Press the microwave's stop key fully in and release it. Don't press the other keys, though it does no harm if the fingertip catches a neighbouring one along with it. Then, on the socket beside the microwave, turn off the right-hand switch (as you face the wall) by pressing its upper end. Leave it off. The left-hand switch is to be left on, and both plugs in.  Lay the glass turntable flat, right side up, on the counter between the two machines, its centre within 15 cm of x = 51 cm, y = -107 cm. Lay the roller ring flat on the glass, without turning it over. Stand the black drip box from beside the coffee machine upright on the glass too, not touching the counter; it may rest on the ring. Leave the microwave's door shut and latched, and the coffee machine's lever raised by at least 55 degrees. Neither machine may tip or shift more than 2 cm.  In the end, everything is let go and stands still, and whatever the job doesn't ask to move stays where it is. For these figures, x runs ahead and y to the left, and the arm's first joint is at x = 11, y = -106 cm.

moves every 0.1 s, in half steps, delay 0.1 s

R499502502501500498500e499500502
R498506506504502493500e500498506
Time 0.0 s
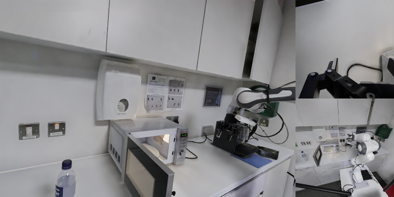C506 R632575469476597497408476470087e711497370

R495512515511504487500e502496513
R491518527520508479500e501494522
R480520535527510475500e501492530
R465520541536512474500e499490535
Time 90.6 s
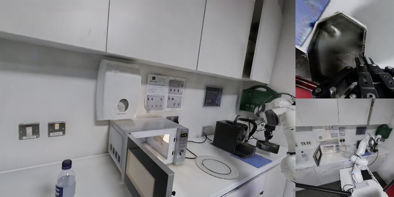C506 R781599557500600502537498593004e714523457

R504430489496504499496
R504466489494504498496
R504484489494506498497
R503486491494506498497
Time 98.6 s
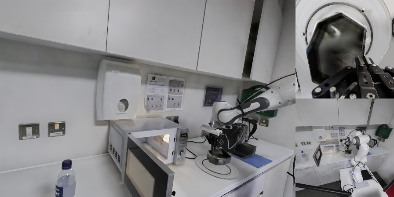C506 R628602486503600502446500584004e693492395

R485536493496502507497
R486536491497502508497
R489530490497502508497
R489532488497502508497
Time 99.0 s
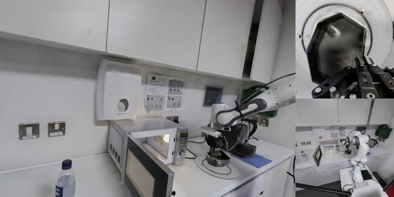C506 R627605487503600501446501584004e691492398

R492532485497502508497
R492534485496502507497
R495536484496502507497
R495532484497502508497
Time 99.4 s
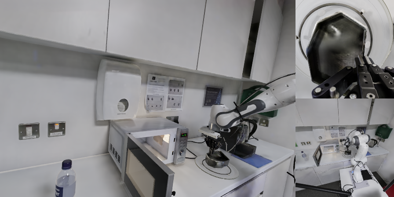C506 R627608487503600501446501584004e690492399

R495526484497502508497
R495522484497504508497
R495518484497504508497
R495516484497504508497
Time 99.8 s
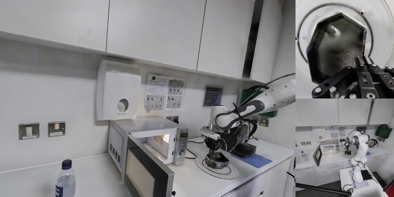C506 R627609487503600501446501584004e690492400

R495516484497502508497
R496514486
R499508491
R501504492
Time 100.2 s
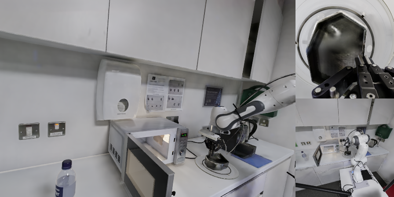C506 R626610486501600501447500585004e690492400

R503504492
R503504492
R504504493
R504504495
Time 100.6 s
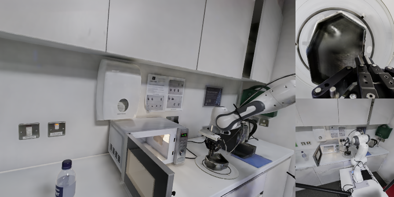C506 R626610486500600501447499585004e690492399

R503502497
hold
hold
hold
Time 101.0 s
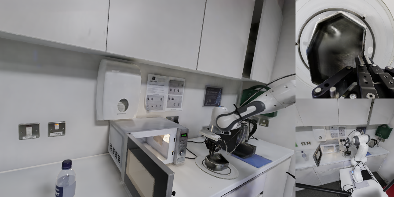C506 R626611485499600500447499585004e691492399

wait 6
R502502501499500497523
R502502501499500497523
R502500501499500497521
R498494506500500500512
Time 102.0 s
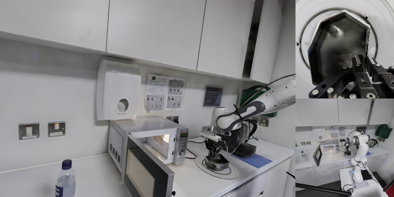C506 R626612484500600500447500585018e691492399

R497494508
R495492509
R495492509
R495492509
R496494507
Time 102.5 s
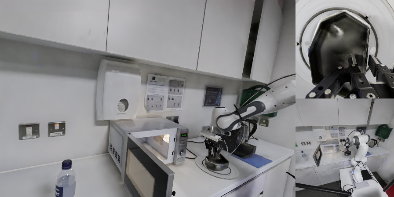C506 R626611484500600500447500585026e691492399

R499498504
hold
hold
R503462499
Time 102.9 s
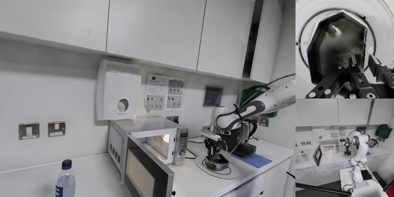C506 R626611485500600500447500585026e691492399

R503422497
R511388485
R521368469
R532364454
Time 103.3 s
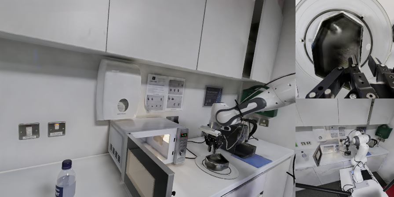C506 R626599485501600498447502585026e694492395

R538366443
R539370439
R539376439
R537378439
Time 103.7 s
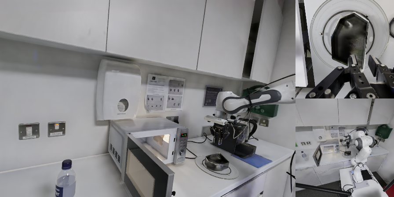C506 R631582478501600499447502585026e701493384

R537380441
R534380442
R534382442
R522418459
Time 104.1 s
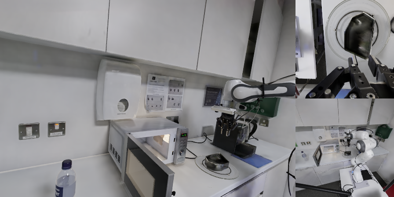C506 R637561469501600499447501585026e708495374

R513454475
R504486487
R500502494
R497504495
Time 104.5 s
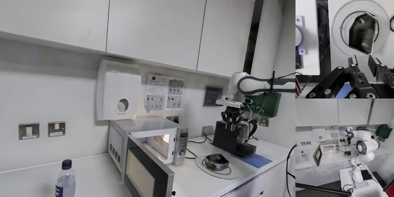C506 R639555467501600500447500585026e710497370

R497504495
R499504497
R501504498
hold
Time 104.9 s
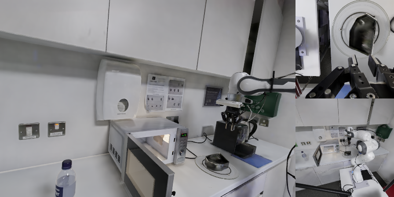C506 R638555466500600499447500585026e710497371

hold
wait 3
R491498501502498501500e500500500
R471494505504486501500e498496512
R438486509508470503500e494490532
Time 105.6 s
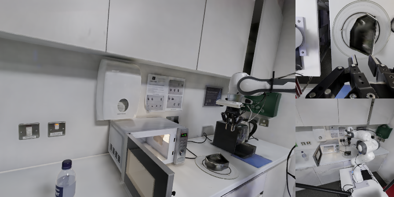C506 R638556466500600499446501584026e710497371

R396478514511450504500e484482554
R355470517513430504500e469476578
R315466512516414503500e447470600
R280466502518400502500e426470614
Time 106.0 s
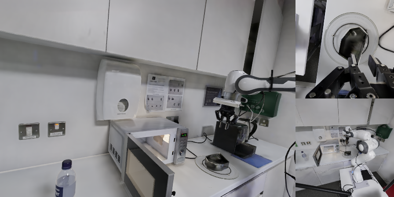C506 R624553464495600504427494568026e710495376

R250468484523388501500e403474619
R225472458527378501500e380482614
R298482472522412499500e398488584
R288486446523408499500e385498571
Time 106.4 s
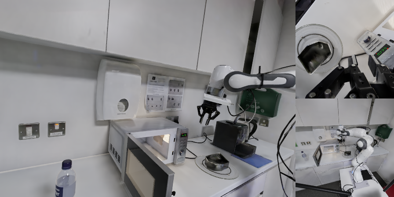C506 R589549457487599509403485519026e701492389

R269488414527396503500e371506558
R235490360532378506500e351516547
R297494389527410503500e379516533
R295504362530408504500e372526518
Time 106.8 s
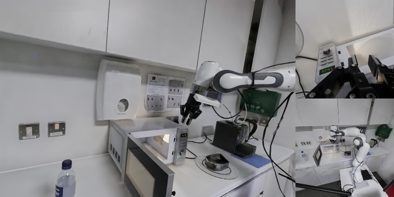C506 R557547439478597509407482467026e686492397

R297506332533400509500e367534502
R343502371527422507500e395528498
R341508333527418509500e390536482
R346510313530412510500e388544469
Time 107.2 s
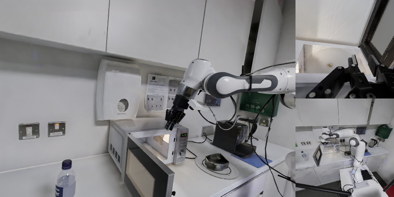C506 R530550410470595508435485425026e669496396

R348514282533406513500e384552455
R363520273533410515500e392554445
R387520295529422514500e405554445
R411516344525438513500e423548453
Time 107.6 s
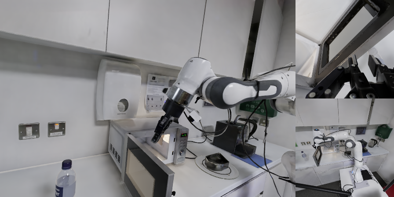C506 R514552378462592503471491405026e659501391

R433506404520458511500e444538466
R450498460516476510500e462526481
R464492494512488508500
R472490509511494506500
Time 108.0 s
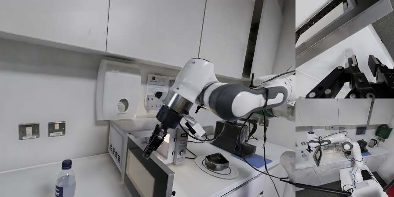C506 R508555361459591500492496400026e652505386

R478492509509496505500
R481494506509496505500
R482496504509496505500
R484498503508496503500
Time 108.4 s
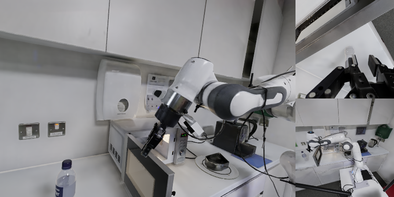C506 R506554362457590501493498400026e651505386

R487500500
R492500499
hold
hold
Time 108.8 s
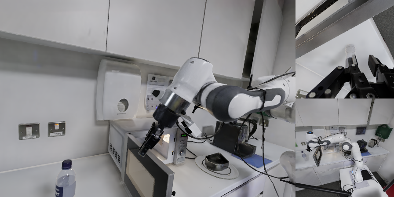C506 R504554362456590503494500400026e650506386

R504498499
R504500499
R506500500
R506500500
R506500500
R506500500
R506500502
R506500502
R506530502498500499473
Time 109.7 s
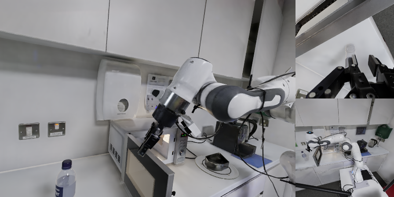C506 R504554362456590503494501400026e649507386

R504560501498500499473
R504586501498500499476
R502570501499500502485
R523560514499504504495
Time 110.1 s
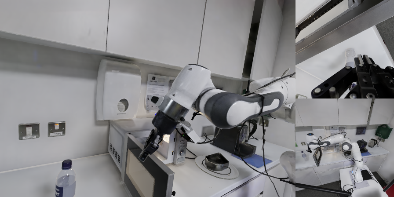C506 R505561361458591503495501400003e650507386

R544550525498508506500
R553540531498508506500
R575522540496512505500
R590506545497514503500
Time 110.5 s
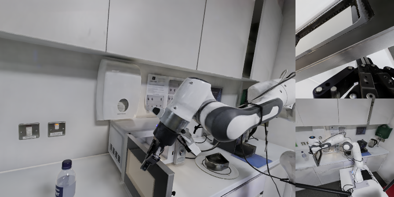C506 R508569364458591504494501400000e652505386

R603498552496516505500
R583498541497514503500
R585500543498516506500
R585502548498518506500
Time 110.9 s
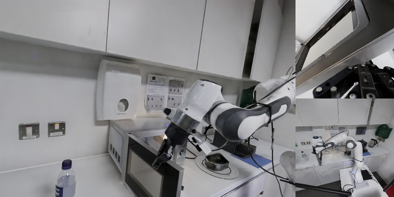C506 R518569369459591506489501401000e662499389

R592504554498520506500
R574504544496516505500
R575502548496518505500
R574502555496518505500
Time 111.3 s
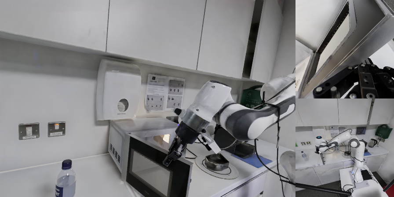C506 R530569376459591510481502402000e673495391

R580502565496522505500
R561502550496516505500
R561500556497516508500
R562500561497518508500
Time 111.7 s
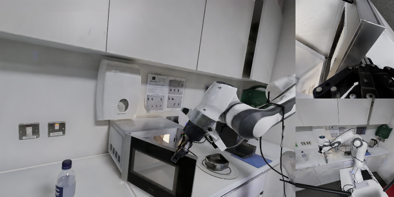C506 R537569384460591512475502403000e680493394

R566502573497520508500
R553502556496516505500
R551502561496516505500
R549502567497518508500
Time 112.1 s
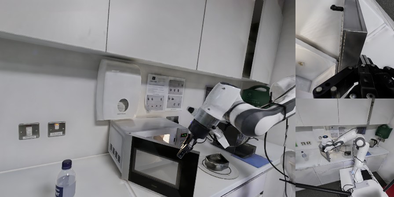C506 R545569393461591515468502405000e688492396

R552502579498520506500
R541502560498516506500
R539500566498518506500
R537502572498518506500
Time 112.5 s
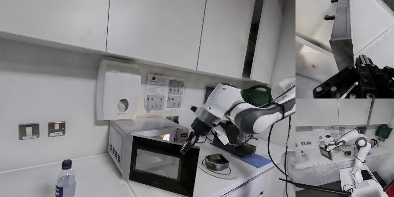C506 R550569403462591518462502408000e693492397

R539502585498520506500
R531502565498516506500
R528502568498516506500
R524502573498518506500
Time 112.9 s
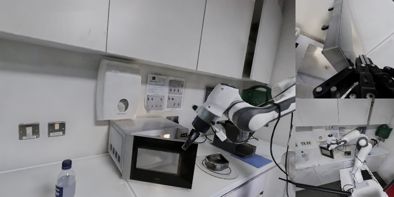C506 R555569413463591521455502411000e696492398

R524502586498520506500
R518502567498516506500
R514502570498516506500
R509502575498516506500
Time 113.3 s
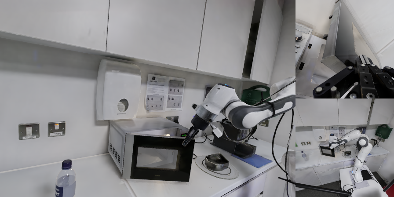C506 R557569425465591523449502414000e697492399

R506502589498518506500
R502500568500514506500
R492500573500514506500
R484500579501514504500
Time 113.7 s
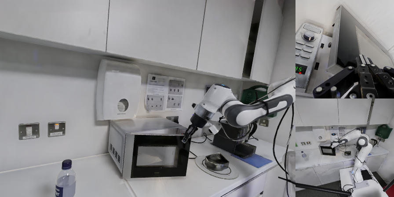C506 R560569436466591525442501419000e697492400

R477500587501516504500
R472502590501514504500
R468504588501514504500
R467504573501510504500
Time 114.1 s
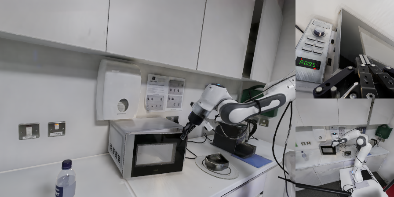C506 R559569446468591527437501423000e695492400

R466504558501508504500
R465502547501504504500
R467502542499504504500
R468502540
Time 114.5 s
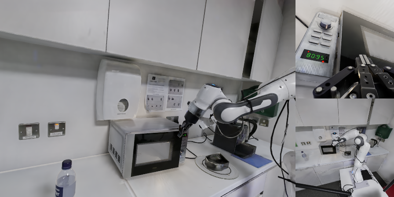C506 R557569454469590530434502425000e690492401

R471502537
R472502533
R475502530
R474500533499504504500
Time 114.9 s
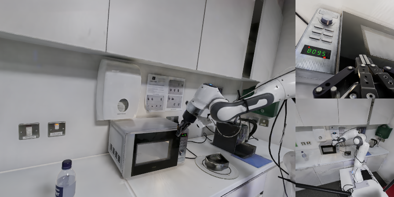C506 R556569457469590530433502426000e687492402

R473500535499504504500
R471500541499504504500
R471500543499504504500
R472500539499504504500
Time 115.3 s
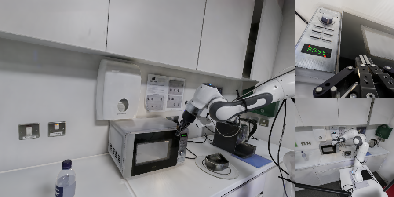C506 R555569458470590530433502426000e686492402

R473500537
R476500534
R477500532
R477500530
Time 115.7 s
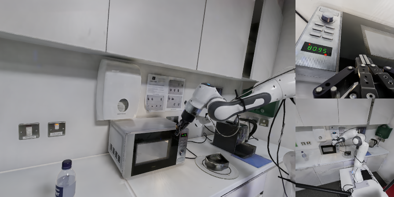C506 R554569459470591530432502427000e685493402

R478500528
R478500527
R481500525
R481500525
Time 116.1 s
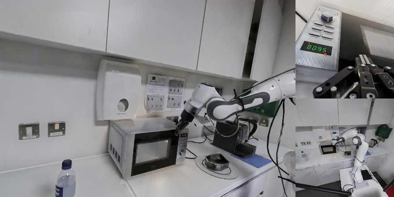C506 R554570460470591529432501427000e685493402

R481500525
R481500525
R481500525
R481500525
R481500525
R481500525
R481500525
R481500525
R501486509506506506515
R522472492509510510515
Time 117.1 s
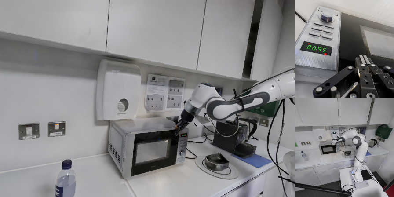C506 R554569460470591529432500427003e685493402

R532466487509512510512
R554454476511514512518
R567452463511514512514
R574456449509514511514
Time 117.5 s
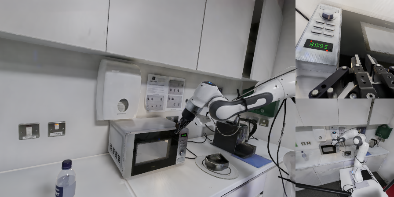C506 R555565460468589534429501430018e688492401

R566472448506510508509
R565482450504510506515
R561488457505510504515
R558490460503510503512
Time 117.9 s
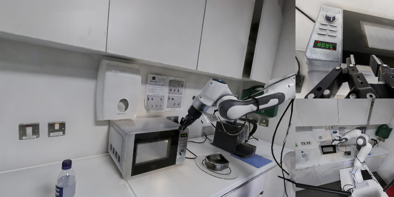C506 R561559455466586538426500433040e697492400

R553492463503508503500
R549494466503508503500
R546494469503508503500
R546496471504508501500
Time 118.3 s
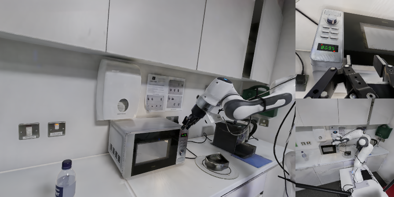C506 R564557452465585539425499434044e702492399

R546496471504508501500
R543496472506508502500
R540500475504506501500
R536502480504506501500
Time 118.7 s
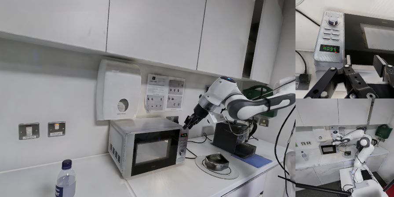C506 R566556451465585541423499436044e704492398

R533504484
R530506485
R529506484
R527506484
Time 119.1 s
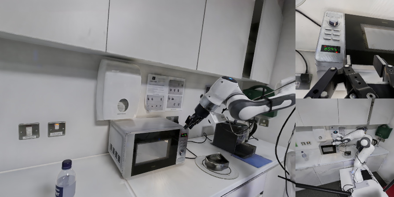C506 R567556450465584541423499436044e706492398

R524504485
R518502489
R512500496
R504500499
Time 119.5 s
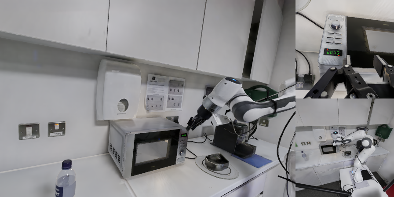C506 R570556448466584543422500438044e708493397

hold
R495500503
R493500502
R493500502
R493500502
R493500502
R493500502
R493500502
R493500502
R495500503
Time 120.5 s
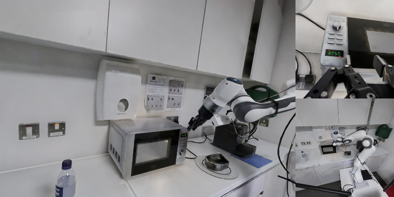C506 R571557448466584543422500438044e709493396

R496498501
hold
hold
hold
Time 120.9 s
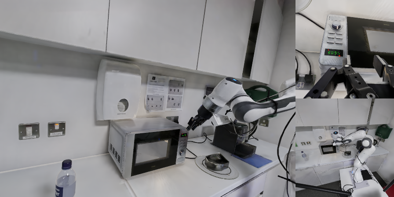C506 R570556448466584543422500438044e709493397

hold
hold
hold
hold
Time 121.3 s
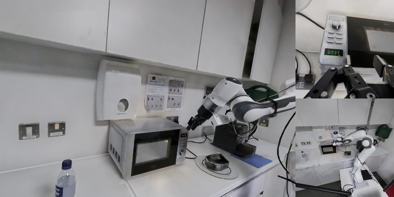C506 R570556448466584543422500438044e709493397

hold
hold
hold
hold
